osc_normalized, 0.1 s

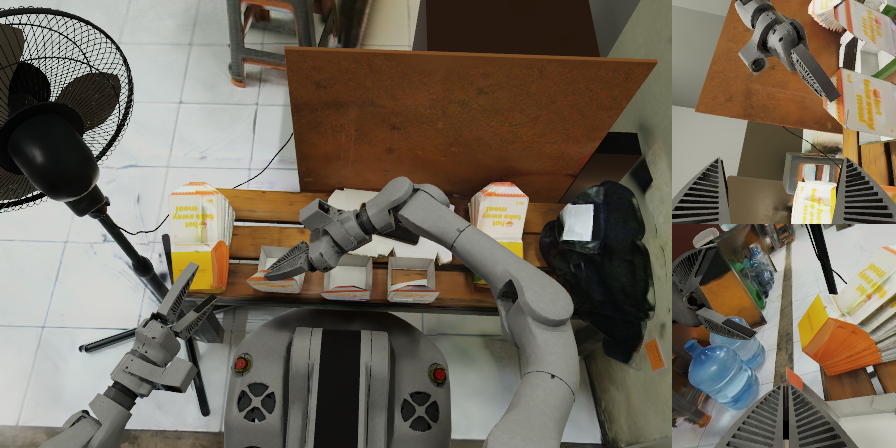R 435 155 182, -28 80 -53, 90 4 -43, 2. L 378 280 255, 90 -43 -9, -15 -12 -98, 118. Camera -17 -9 1348, 44 2 -90, 5 -100 0

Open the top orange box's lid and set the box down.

[0.002, 0.000, 0.001, 0.000, 0.000, 0.000, 0.99, 0.000, 0.000, 0.000, 0.000, 0.000, 0.000, -1.00]
